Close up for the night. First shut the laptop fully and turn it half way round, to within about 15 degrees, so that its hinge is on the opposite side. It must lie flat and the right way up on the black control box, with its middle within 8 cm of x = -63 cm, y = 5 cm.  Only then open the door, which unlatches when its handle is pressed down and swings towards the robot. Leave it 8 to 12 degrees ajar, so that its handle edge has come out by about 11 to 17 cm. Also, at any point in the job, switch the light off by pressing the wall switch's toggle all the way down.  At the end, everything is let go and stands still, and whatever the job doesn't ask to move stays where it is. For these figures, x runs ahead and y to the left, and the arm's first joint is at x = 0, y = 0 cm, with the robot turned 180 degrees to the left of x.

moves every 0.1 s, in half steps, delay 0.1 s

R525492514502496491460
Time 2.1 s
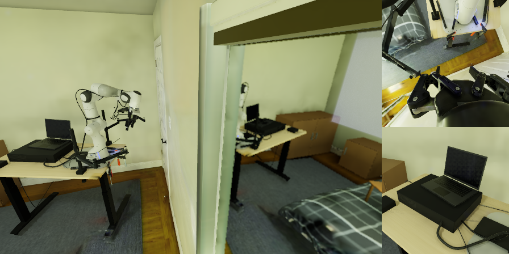C522 R359654620470595496516509598084e268584663

R553486527503490481460
R578478541504486474460
R565478535504488480460
R567476536504488477460
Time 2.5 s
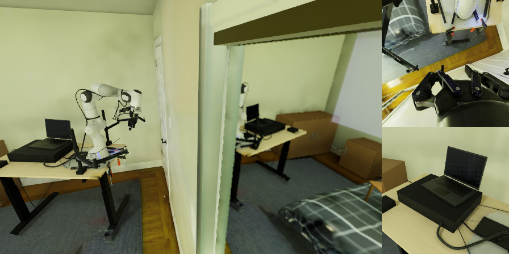C522 R366652624478597495512507599054e269584664

R574474537506486474460
R586472541507484470460
R565476532507488477465
R568474534505488475474
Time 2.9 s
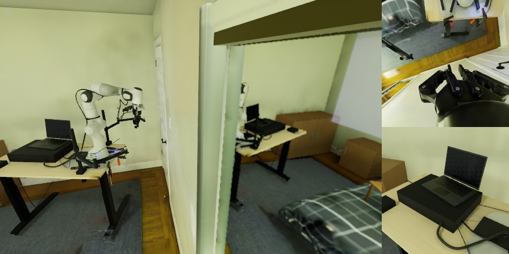C522 R375650628488599496508505600022e269584664

R575474538506486474483
R586470544506484471492
R566476533505486478500
R569476533504486477500
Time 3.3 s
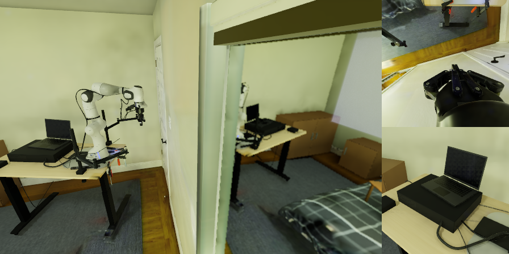C522 R386647634502600498501502600000e269584664

R580476536505486475500
R590474542506484471500
R571478534505486478500
R574478534505486478500
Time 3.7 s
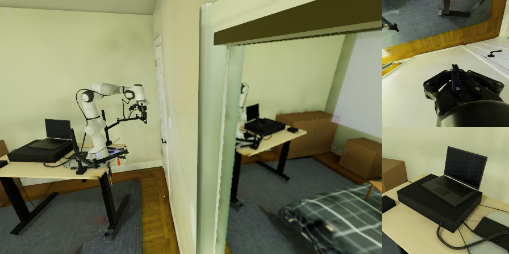C522 R396644639513599500495500600000e270584665

R581476535505484475500
R593472542506484471500
R572478533504488477500
R574478534504486477500
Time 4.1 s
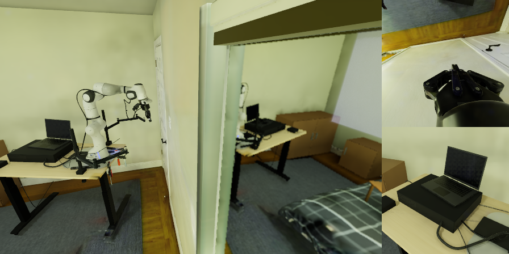C522 R406641644525597503489499599000e272584665

R580474536505484475500
R587472540505484473500
R572476533505486478500
R565480529504488480500
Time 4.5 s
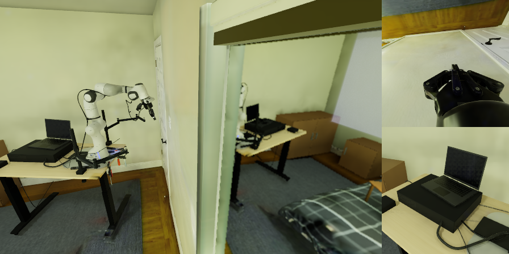C522 R414639649534594506483499599000e274584665

R560480525503488481500
R556480524504490483500
R550480522503490484500
R544482519503492487500
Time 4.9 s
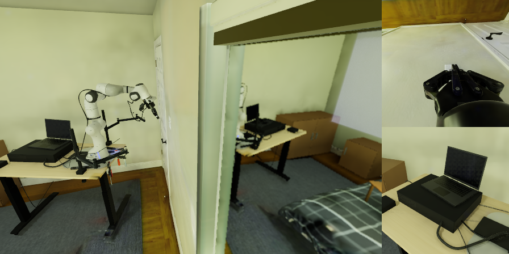C522 R422637653541591510479499598000e276585665

R540484515502492488500
R537486516502494488500
R535486514502494488500
R532486514503494490500
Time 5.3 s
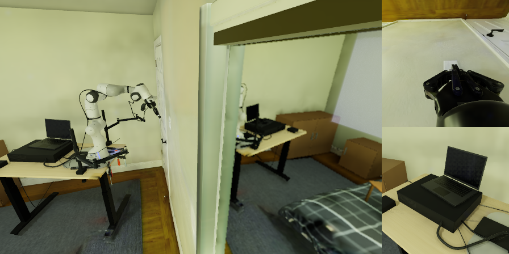C522 R425636654544589511477500597000e277585665

R532486514502494491500
R528488511502494491500
R525490508501496493500
R519492506501496496500
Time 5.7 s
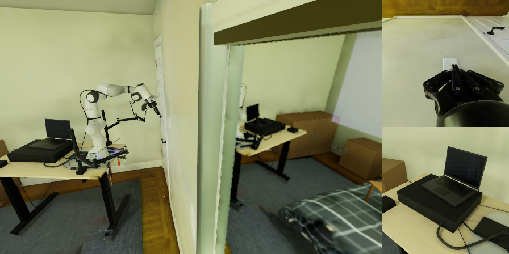C522 R427635655546588512475500597000e278585665

R516490506
R516490506
R515490505
R512494505
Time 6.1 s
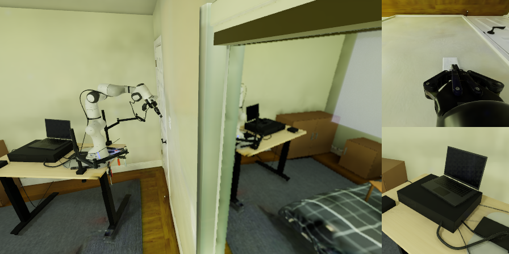C522 R428634656547587512475500597000e279586665

R509496502
R506498502
hold
hold
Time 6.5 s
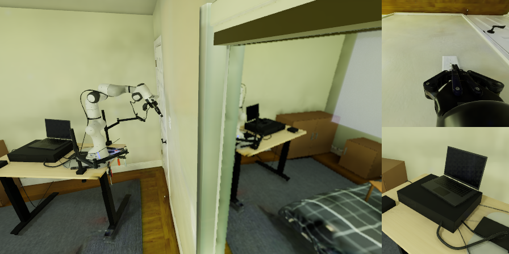C522 R429634656547587513474500597000e280586665

hold
hold
R520520504
R543538508
R550544509
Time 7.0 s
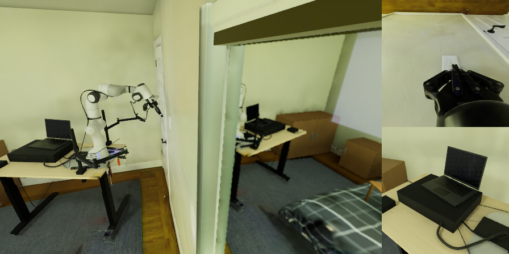C522 R431635656548587513474500597000e282586665

R560550509
R562546508
R559540508
R547528506
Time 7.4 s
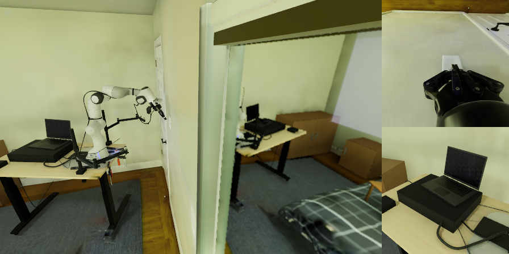C522 R439643658547587513473500596000e289589665

R531520503
R519514503
R510512501
R504514501
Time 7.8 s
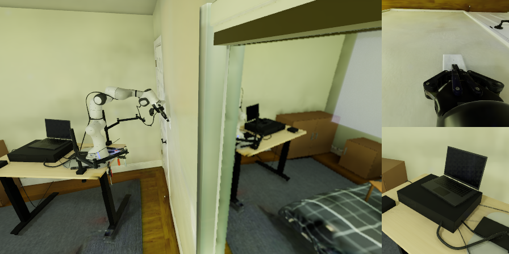C522 R443647658547587513473500596000e293591665

R502516501
R499520502
R499520502
R494524500
R493530499
R490532499
R488536498
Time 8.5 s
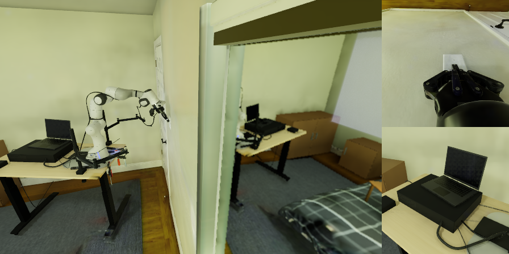C522 R443647658548587513474500596000e294591665

R486540498
R486540498
R486540498
R488536498
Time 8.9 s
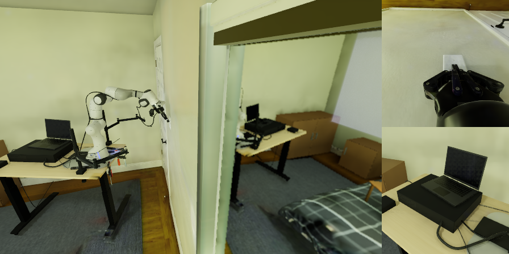C522 R443648658548587513474500596000e293591665

R490530499
R492520501
R492510501
R492510501
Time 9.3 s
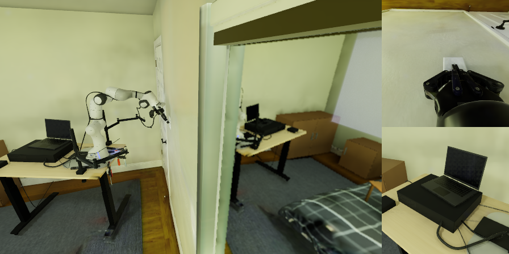C522 R443651658548587513474500597000e293591665

R492510501
R492510501
R492510501
R492510501
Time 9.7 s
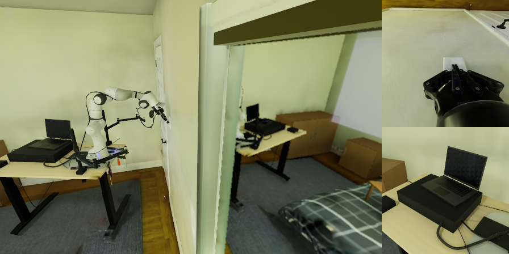C522 R443651658549586513474500597000e293590665

R492508501
R493508502
R494508500
R496508502
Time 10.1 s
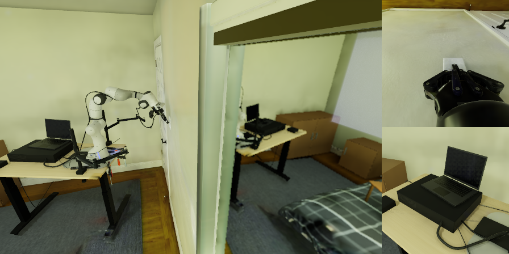C522 R442651658549586513474500597000e292590665

R496506502
R496506502
R496506502
R497506500
R497506500
R497506500
R497506500
R497506500
R497506500
R461482493
R424458485
R403442494499498504500
R392426503499496504500
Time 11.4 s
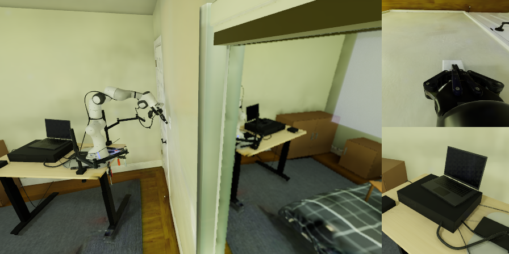C522 R437651658548587513474500596000e287588666

R393424514498496506500
R402434532495496509500
R410446547494494510500
R418454559492496512500
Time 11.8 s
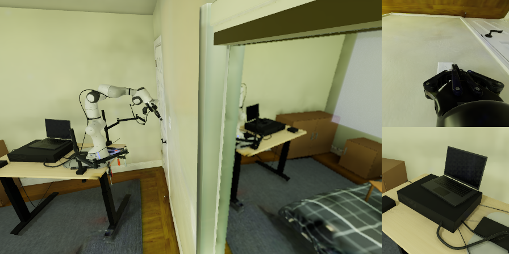C522 R423643663544588515470499595000e276585666

R424458561492496512500
R427456561492498512500
R427456558491498513500
R428454557491500513500
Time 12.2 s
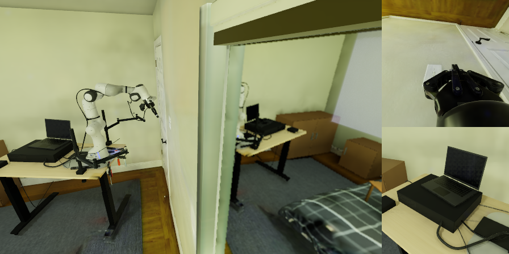C522 R413640675538591516465499594000e269584668

R428452557491500513500
R429452555491500511500
R429452552491500511500
R430452551491500511500
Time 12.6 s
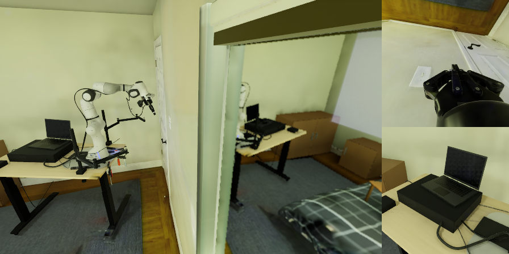C522 R404636686531594515461498592000e263583669

R430454551491500511500
R432452552490500512500
R435452552490500512500
R440450549489502509500
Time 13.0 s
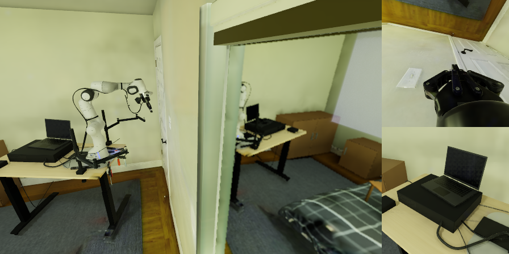C522 R393634697525596514457498590000e259583670

R458452530492504506500
R466454521492504506500
R471456515492504506500
R476456513492504503500
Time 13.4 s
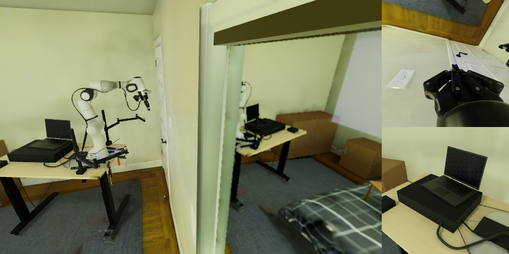C522 R386632704520597513454497589000e257583671

R478456513492506503500
R481458507492506503500
R483458504493506502500
R487460500493506502500
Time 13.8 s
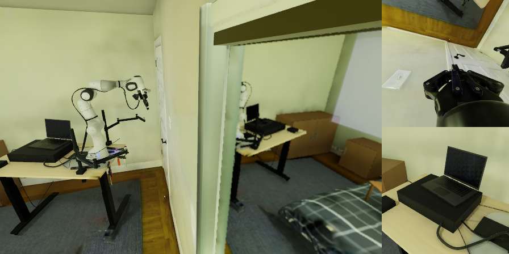C522 R383630708518598512453498588000e256583671

R490460499493506502500
R490460499493506502500
R490460499493506502500
R493462496494508500500
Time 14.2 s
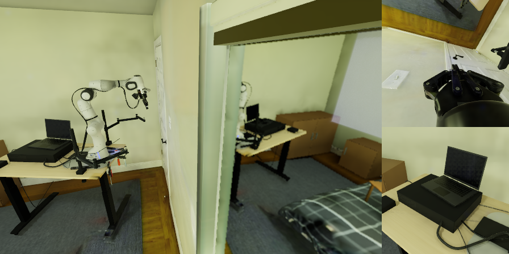C522 R381630710517598512452497588000e256583671

R497464492494508500500
R499466489493508499500
R500466487494508498500
R500466487494508498500
R502466486494508498500
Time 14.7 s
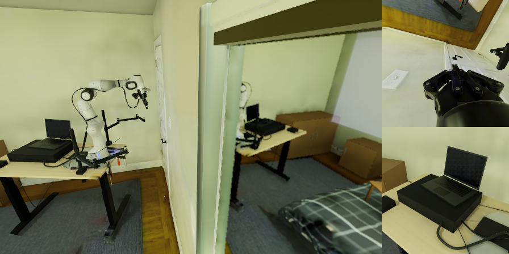C522 R381629710517598511453498588000e256583671

R501470490496506499500
R501480493
R503490497
hold
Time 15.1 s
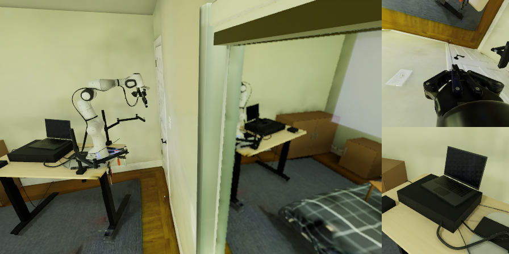C522 R380625709518598509455500589000e256583671

R503504500
R504504501
R504504501
R503504503
hold
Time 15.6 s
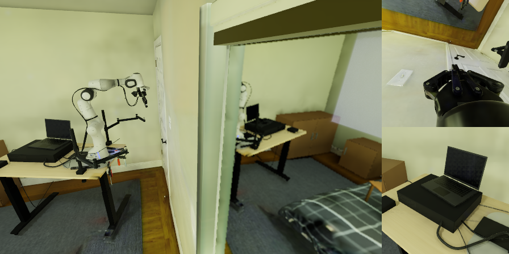C522 R380625709517598509455500589000e256583671

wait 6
R500500503e500500500
R496500517500496500500e503500500
R492502538500492500500e506500500
R484502562500484503500e508500499
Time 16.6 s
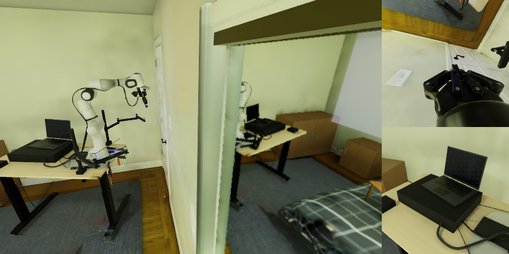C522 R380625710517598509454500589000e257583671

R476504587500478503500e514500499
R468504609500474503500e517500501
R455504627499468504500e521500503
R441506644499462504500e523500504
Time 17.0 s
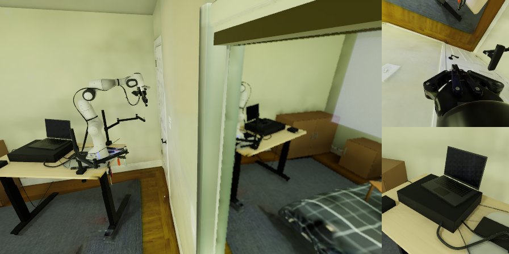C522 R376626724515598511444499583000e258583671

R423506658497458503500e525500508
R406508669496454505500e527502512
R386508676496450505500e527502518
R367508681496446505500e527502523
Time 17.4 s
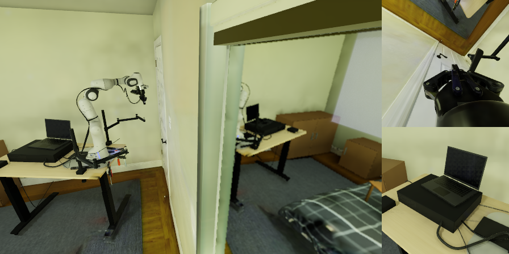C522 R363627751511598514427498568000e261583672

R344510683496444505500e525504529
R323510680495440503500e523504535
R298512675495438503500e517506541
R276512664493434502500e512508547
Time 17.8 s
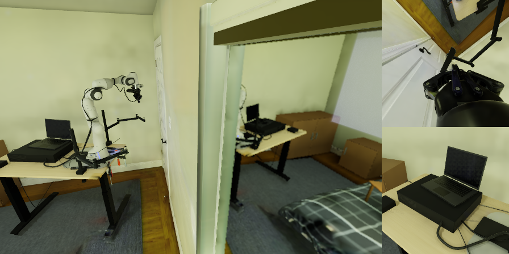C522 R332629784503599515408497539000e264584677

R254512647493432502500e506508552
R234514631493432502500e496510554
R317508583494452500500e496508541
R307510567496450499500e491508542
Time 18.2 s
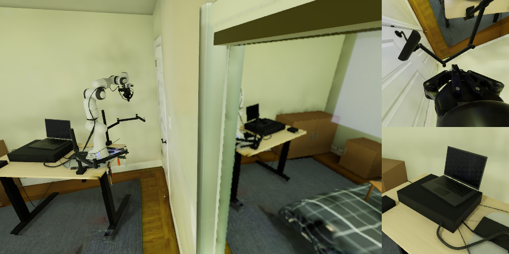C522 R292632806498599513400497506000e263585684

R279510553494446500500e484510544
R220514545493434499500e471512549
R287510528494450498500e476510537
R275510511495448496500e468512538
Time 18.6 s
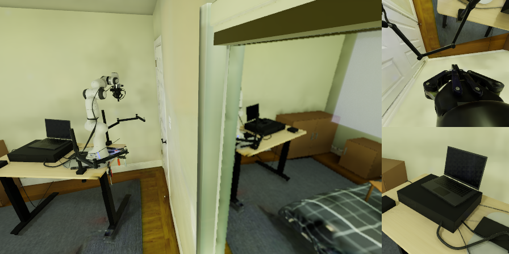C522 R254634813495599509403497478000e260586689

R260512492494444498500e456512536
R217514469494436498500e443514536
R288512472497450497500e453512528
R275512450495448496500e445514521
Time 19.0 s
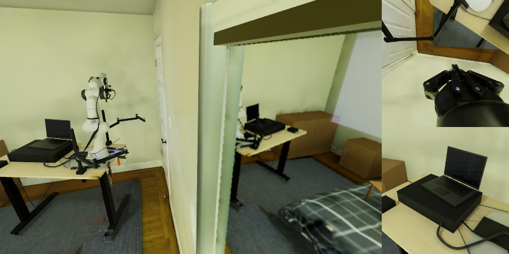C522 R221636811493600506410497456000e254587693

R270514428497446495500e440514518
R244514400497438495500e430516514
R233516372497434495500e424518506
R247518353498436493500e420518498
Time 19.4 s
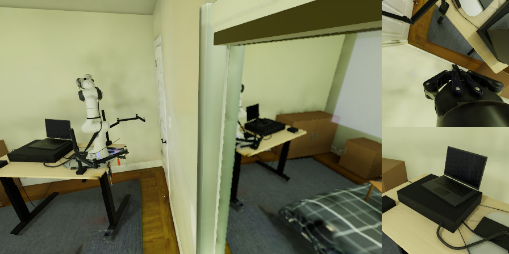C522 R175639795494600502429497429000e243590695

R273516344500438494500e424518490
R298516339500442494500e426518485
R324514337500444494500e433518480
R348512339500448494500e437518478
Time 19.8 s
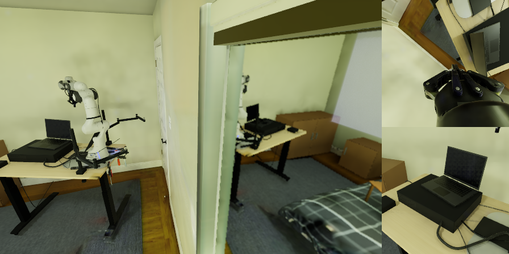C522 R138643767496600500454498411000e232592692

R370512344500452494500e443516475
R392510355501458496500e450516473
R412508369501462496500e457514474
R432506389501466496500e464512477
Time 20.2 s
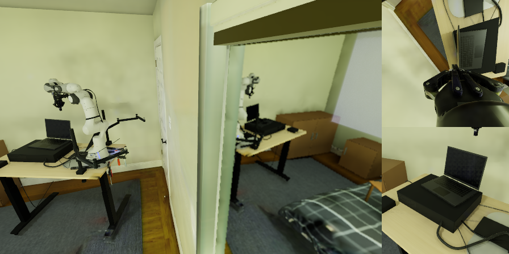C522 R117645741499600500475499403000e223594687

R449504412500472497500e472510481
R465502436500478497500e478508486
R481500463500484497500e487506491
R495498488498490499500e493504496
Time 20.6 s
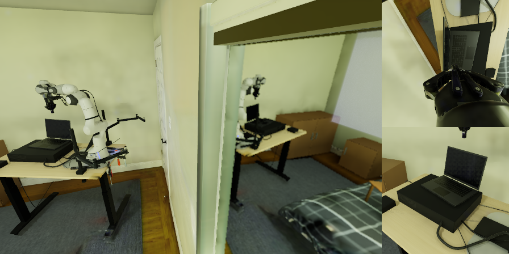C522 R110646727500600500485500401000e220595684

R502496504500494500500
R505494510
R505494507
R505496504
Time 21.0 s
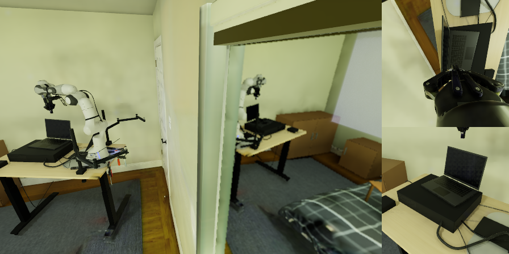C522 R109646727500600501487501401000e219595683

R503496503
R503496503
R503496500
hold
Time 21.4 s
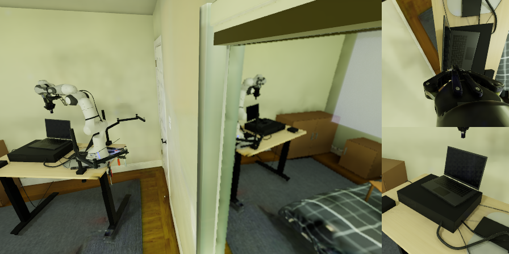C522 R109646727500600501488501401000e219595684

hold
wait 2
R494520519
R488542539497502500500
R480560557497504500500
